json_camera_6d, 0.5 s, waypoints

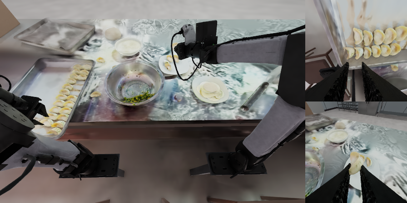R 126 -265 628, -41 -40 82, 89 -38 26, 22. L -422 70 480, 2 50 87, 17 -86 49, 32. Camera 541, 1 -54 -84
{"right": {"position": [0.126, -0.265, 0.628], "rotation": [-0.202, -0.835, -0.512, 0.889, -0.376, 0.262], "gripper": 0.022}, "left": {"position": [-0.422, 0.070, 0.480], "rotation": [-0.985, -0.139, 0.101, 0.171, -0.856, 0.489], "gripper": 0.032}}

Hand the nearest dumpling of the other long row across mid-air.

{"right": {"position": [0.144, -0.247, 0.694], "rotation": [-0.225, -0.848, -0.480, 0.888, -0.381, 0.257], "gripper": 0.022}, "left": {"position": [-0.438, 0.098, 0.490], "rotation": [-0.985, -0.145, 0.091, 0.171, -0.866, 0.470], "gripper": 0.033}}
